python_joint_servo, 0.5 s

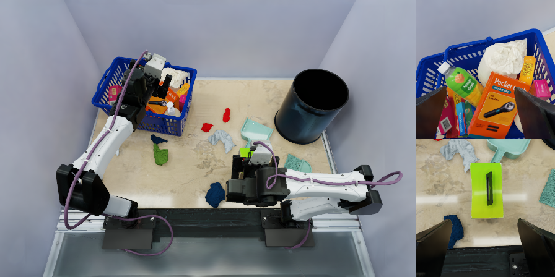R joints 87 68 66 -87 56 88, 129 -140 235, 82 -2 -57, -3 -100 0, 89. L joints -16 82 72 -2 -7 18, 457 210 326, 96 -14 -22, -21 -92 -33, 89. Camera -163 9 978, 48 -1 -88, 0 -100 1
right.servo_j([1.524, 1.180, 1.153, -1.515, 0.977, 1.535])
right.gripper.move(0.089)
left.servo_j([-0.276, 1.436, 1.253, -0.037, -0.128, 0.315])
left.gripper.move(0.089)

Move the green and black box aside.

right.servo_j([1.347, 1.069, 0.893, -1.031, 0.934, 1.167])
